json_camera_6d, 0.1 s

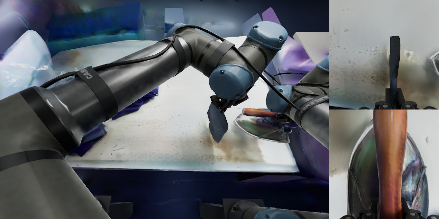R 481 29 697, 1 48 88, 15 -87 48, 31. L 221 -3 609, 0 50 87, 99 -12 7, 9. Camera 746, -1 -49 -87
{"right": {"position": [0.481, 0.029, 0.697], "rotation": [-0.988, -0.128, 0.082, 0.151, -0.866, 0.477], "gripper": 0.031}, "left": {"position": [0.221, -0.003, 0.609], "rotation": [-0.144, -0.858, 0.494, 0.990, -0.125, 0.071], "gripper": 0.009}}

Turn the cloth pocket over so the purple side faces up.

{"right": {"position": [0.481, 0.029, 0.697], "rotation": [-0.988, -0.128, 0.083, 0.152, -0.866, 0.476], "gripper": 0.000}, "left": {"position": [0.223, -0.007, 0.600], "rotation": [-0.135, -0.860, 0.492, 0.991, -0.118, 0.065], "gripper": 0.000}}
